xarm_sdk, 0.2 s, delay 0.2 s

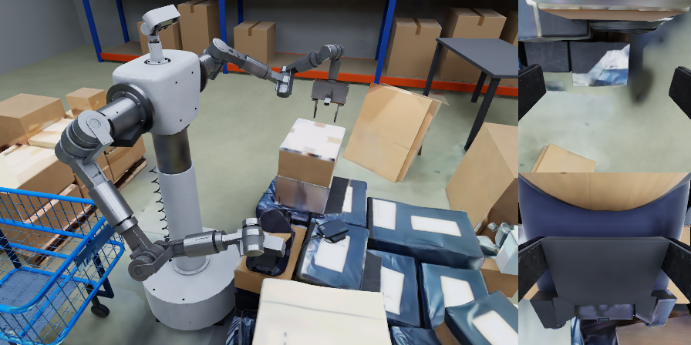R 464 -159 177, 0 46 -89, 100 4 2, 84. L 525 552 445, -6 -10 -99, -100 -2 6, 94. Camera 744 -1008 1167, -28 78 -56, 94 34 0
right.set_servo_cartesian([463.7, -159.1, 177.0, 178.9, -27.1, 92.6])
right.set_gripper_position(757)
left.set_servo_cartesian([525.0, 551.7, 445.1, 176.5, -5.6, -88.7])
left.set_gripper_position(850)

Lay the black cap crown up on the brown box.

right.set_servo_cartesian([463.8, -159.0, 175.2, 178.9, -27.1, 92.5])
right.set_gripper_position(576)
left.set_servo_cartesian([525.1, 551.9, 445.1, 176.5, -5.6, -88.7])
